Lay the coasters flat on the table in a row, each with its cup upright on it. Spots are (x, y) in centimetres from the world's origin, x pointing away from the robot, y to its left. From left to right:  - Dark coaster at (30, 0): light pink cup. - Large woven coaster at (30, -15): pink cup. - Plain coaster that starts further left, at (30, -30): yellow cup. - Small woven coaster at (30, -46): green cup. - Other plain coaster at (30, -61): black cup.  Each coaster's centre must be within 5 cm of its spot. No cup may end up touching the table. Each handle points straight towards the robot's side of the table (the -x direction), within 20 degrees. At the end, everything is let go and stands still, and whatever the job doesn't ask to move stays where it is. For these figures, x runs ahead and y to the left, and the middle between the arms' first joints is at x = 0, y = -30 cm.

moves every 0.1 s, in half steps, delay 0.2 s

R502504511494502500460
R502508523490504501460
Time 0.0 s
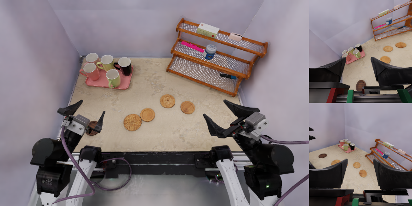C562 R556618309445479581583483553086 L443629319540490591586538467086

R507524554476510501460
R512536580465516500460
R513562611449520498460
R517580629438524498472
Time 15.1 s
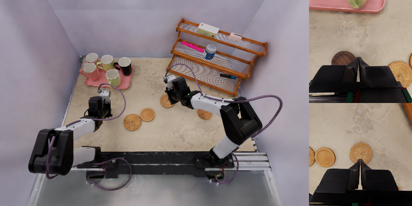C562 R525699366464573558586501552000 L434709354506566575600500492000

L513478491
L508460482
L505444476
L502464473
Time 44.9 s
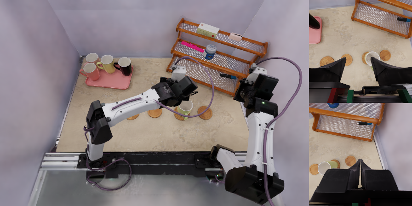C562 R604655349521559578596502472000 L525664358513561578599498485085

L406484605507546496500
L403486604506548495500
L401486602507552493500
L401484599509554492500
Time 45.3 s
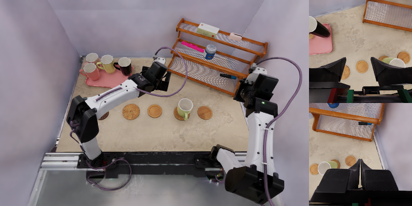C562 R604655349521559578596502472000 L503669376519564574597502474085

L401482593512556492500
L402480592512558492500
L406490593512562492500
L409500599512564492500
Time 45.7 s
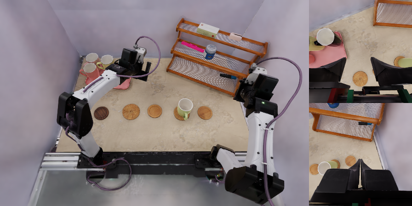C562 R604655349521559578596502472000 L479670393530564570592500460085

L409516596509566492500
L408530583506568492500
L424534566503566492500
L439536549503562492500
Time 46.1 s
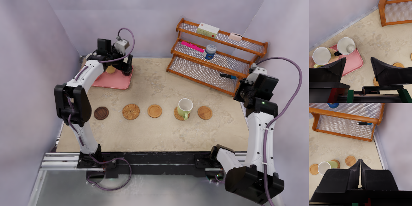C562 R604655349521559578596502472000 L460671409543561566584500445085

L472528520500552492500
L494520503499544490500
L517508486496532490500
L529498484499524490500
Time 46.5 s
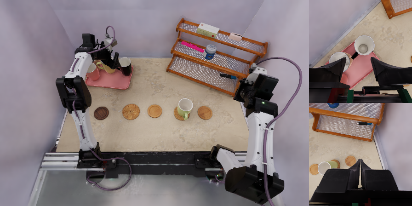C562 R604655349521559578596502472000 L442678423556559557570502429085

L527494482497516491500
L526494487497512491500
L524494488497510491500
L523494489497510491500
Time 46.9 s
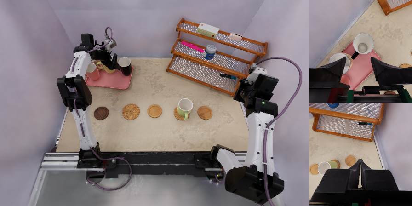C562 R604655349521559578596502472000 L442679423562559551563501422085

L519492494497508491500
L514494495499506493500
L510498499
L506506497
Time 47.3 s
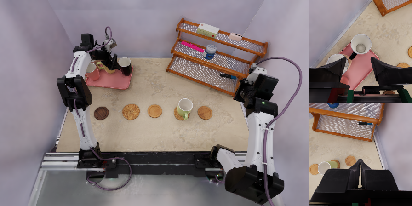C562 R604655349521559578596502472000 L443678422565558549561499421085

L503508500
L501508499
L500508500
L500506500
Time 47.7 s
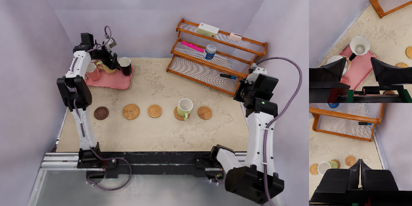C562 R604655349521559578596502472000 L444678422567556548559498420085

L500504500
L500504500
L500504500
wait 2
L514510503499502501500
L528520507499504501500
L543530517500506503500
L550530524501506501500
L546520534506502503500
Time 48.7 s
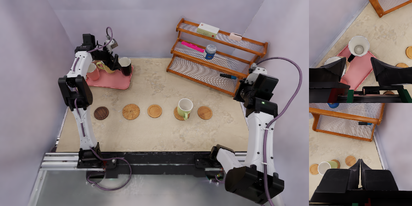C562 R604655349521559578596502472000 L447681422568557546558496419085

L533508541508498503500
L531500539508496500500
L537500537508498500500
L538502535506498500500
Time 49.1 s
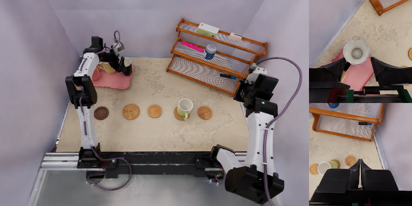C562 R604655349521559578596502472000 L453687424569559543556496417085

L540502531
L530498521
L522496509
L511490503
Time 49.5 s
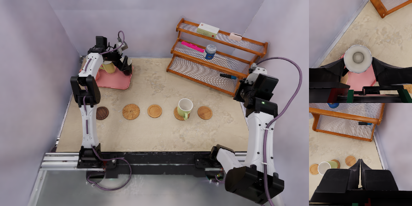C562 R604655349521559578596502472000 L457689429568558545556498417085

L510488502
L510488502
L510488502
L510488502501500499460
L510488502501500499460
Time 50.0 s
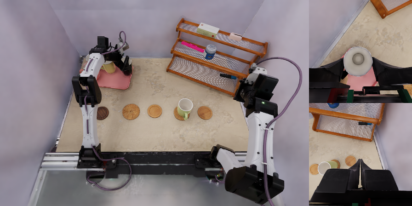C562 R604655349521559578596502472000 L458690430568558545556498417085

L510490502501500499460
L508490500503502497460
L508490500503502497460
L508490500
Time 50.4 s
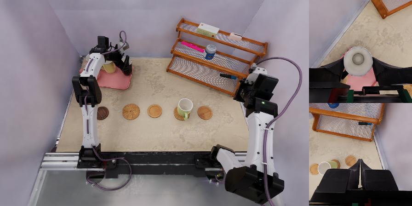C562 R604655349521559578596502472000 L459690430567559545558498418084

L508490500
L507490502
L507490502
L504460502
L501430501
L500416497
L495414491506502497490
L481368465513496499490
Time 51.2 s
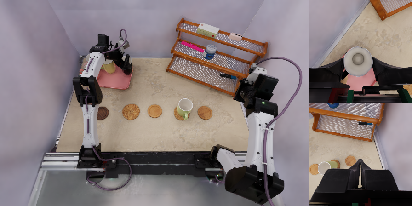C562 R604655349521559578596502472000 L460686430567558545557498418084

L466316449520490501490
L462318445521478502490
L466326452527468502490
L476386457524452502490
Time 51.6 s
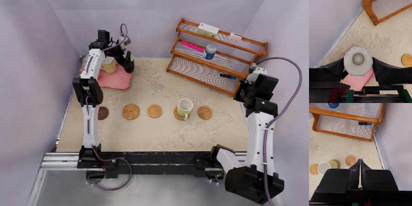C562 R604655349521559578596502472000 L464676425570557543556494417084

L485448470518440502490
L501504480511426503490
L506522489508414503490
L519516494511406506490
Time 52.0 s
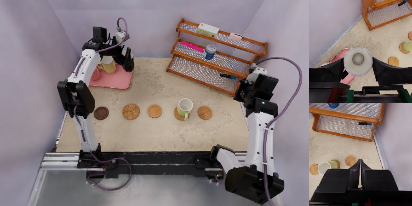C562 R604655349521559578596502472000 L467663412563557553567495426084

L527498494515400508490
L540468496524396508490
L546450490528392507490
L554440485530390505490
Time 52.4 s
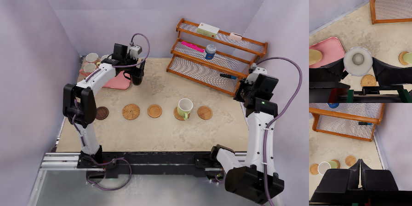C562 R604655349521559578596502472000 L480678401541567562586493450084

L557438482531388504490
L550442492528394504490
L540458501524400505490
L500500506518414510490
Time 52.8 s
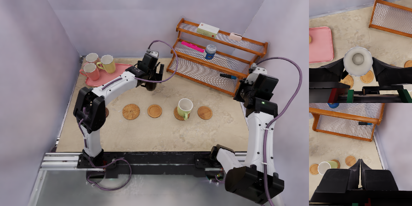C562 R604655349521559578596502472000 L502676390516565574598497481084

L467532509512426516490
L433538516512442519490
L423528526514454520490
L422496537519464518490
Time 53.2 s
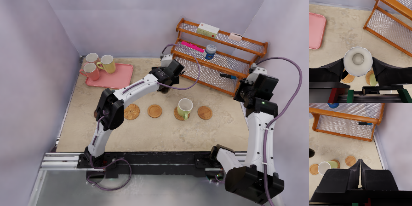C562 R604655349521559578596502472000 L518679385498564577600494508084

L428478540521470516490
L429478539519474518490
L431478537516476518490
L431480537516478518490
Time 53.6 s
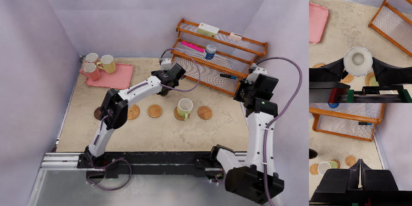C562 R604655349521559578596502472000 L517683385491564576599495516084

L431480537516478518490
L438480533516480518490
L442482529515482516490
L457482521514486515490
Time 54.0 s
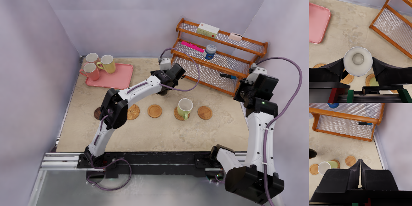C562 R604655349521559578596502472000 L516682385489564576598496518084

L474484510511492512490
L491482505508496506490
L499484501506498503490
L501488501
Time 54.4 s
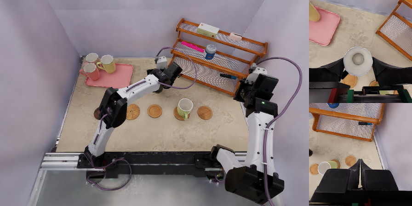C562 R604655349521559578596502472000 L508682389479559578597501525084

L503490500
L504490502
L504492502
L504492502
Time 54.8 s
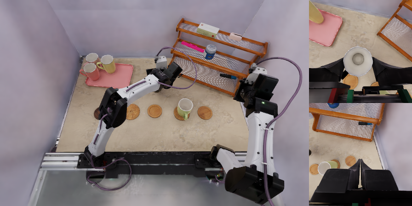C562 R604655349521559578596502472000 L507681389477558579597503526084

L504492502
L504492502
L504492502
L504492502
L504492502
L503494500
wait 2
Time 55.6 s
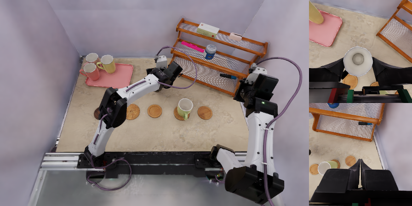C562 R604655349521559578596502472000 L508680390478557579597501526084

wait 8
L502518493
L502532490
L503550489
L503566486
L507558490
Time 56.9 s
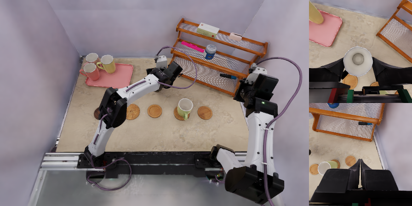C562 R604655349521559578596502472000 L508680390478557579597502526084

L511546495504500496490
L516528499507500493490
L514520500506500495490
L511516498504500496490
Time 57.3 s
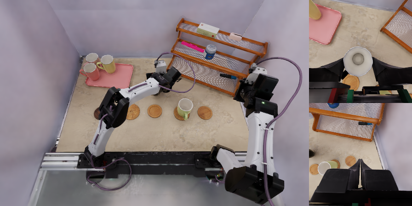C562 R604655349521559578596502472000 L506689388477558578597504526084

L509514497
L507514496
L506516495
L503514494
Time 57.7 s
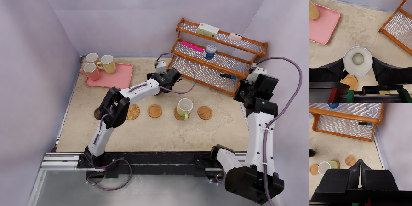C562 R604655349521559578596502472000 L507689389478558579597502526084

L502510496501498499514
hold
L497504500
L499506499
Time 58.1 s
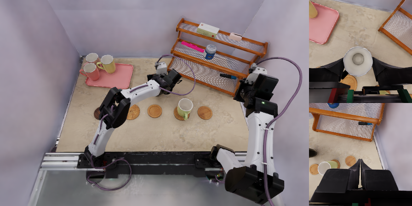C562 R604655349521559578596502472000 L508691388478557579597502525084

L499508496
L499508496
L500490486
L504474477499502499500
L507452463
L509432454497502500500
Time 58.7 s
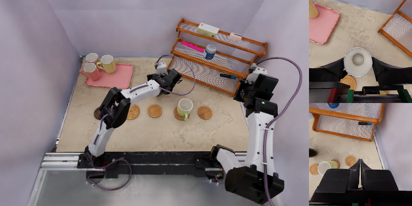C562 R604655349521559578596502472000 L508690388478556580596500527085

R486496497501500499540 L506416451
R470492495504502499540 L501406458
R434498494501504499540 L476418484497494503500
R400506493497508500540 L446436501497490506500
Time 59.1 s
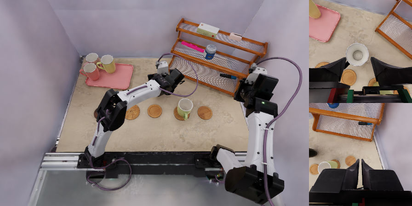C562 R604655349521559578596502472006 L510683383480556580597498526085

R370520490494514503540 L400472531495482510500
R367532484490522501531 L370498554494478511500
R366536486490532501508 L336520580493472512500
R369534492492540497500 L323536589490470512500
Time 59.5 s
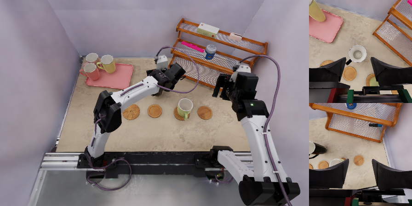C562 R583653351515557581598503480079 L507671383479556581596495528085

R370524504497544497500 L332532592491472508500
R372520513502544496500 L344526588494476505500
R376522523504544496500 L350524586494480503500
R377526530506540495500 L350528586491480503500
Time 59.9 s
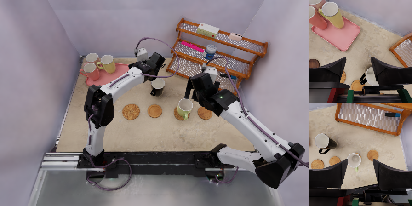C562 R554660351517563575597501477085 L480673397462555574588498547085

R376534540506538495500 L350532589491480503500
R378540546504534493500 L351538593489480502500
R385546556503530492500 L371540591490484501500
R392550560502528490500 L389542580490488501500
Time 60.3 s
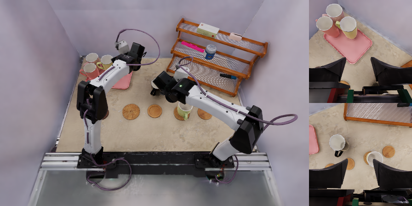C562 R527666358526564572593503464085 L455673409451554568580498560085

R415550561502524487500 L422540557487494501500
R432548556500520486500 L448536541487498501500
R468536536499516482500 L475532523487502501500
R492520521498512480500 L488536508484504501500
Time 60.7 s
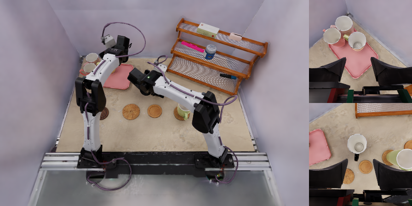C562 R504675371531565569588507454085 L437674421443554562573496569085

R517506501496508479500 L496540501483506502500
R531496490496504479500 L496540501484506501500
R537494484499502479500 L496542501484506501500
R534494487499502479500 L496542501484506501500
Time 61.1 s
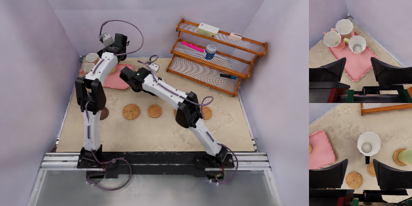C562 R496680377534566567586507449085 L435673422443554562572496569085

R533494488501502480500 L499538501486504502500
R531490490501502483500 L494526500490502501500
R527490491500502486500 L493510498
R520492492500500489500 L493494498
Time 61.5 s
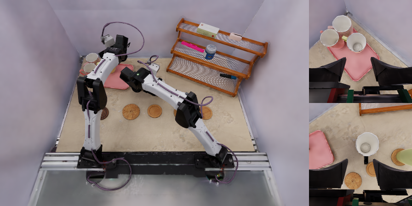C562 R497681376536565567586505449085 L436678423444557561574500568085

R514494492500500492500 L496490501
R507496493 L499488501
R502492496 L501488501
R499490499 L501490501
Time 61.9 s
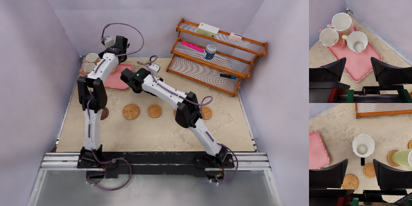C562 R500681376541562567586499448085 L435680422444558559574502567085

R497490500 L501490501
R499492501 L501490501
R499492501 L501490501
R499492501 L501492501
R499494501 L501492499
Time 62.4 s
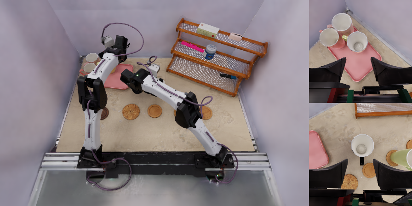C562 R500681375541562567586498449085 L435680422444558560574502567085

L501494499
L501494499
R500504500 L500494500
R500504500 L500494500
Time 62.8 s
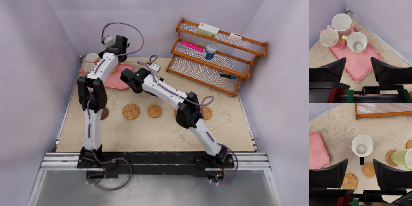C562 R501679375541562567586499449085 L435679423444558560574501567085

R500504500 L500494500
L500494500
L499494499
L499496499
L499496499
L499496499
R505500506498500504500 L499496499
R514498512500498508500
R522534523497498508500
R523564533494494508500 L500504500
R520562550496496507500 L500506500
R515556557496494507500 L500506500
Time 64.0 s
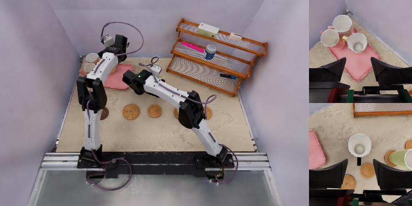C562 R504683374541563566586497449085 L435678423444557560574500568085

R505530558500494508500 L500506500
R508524555498494504500 L500506500
R511518550497494503500 L500506500
R514516547 L500506500
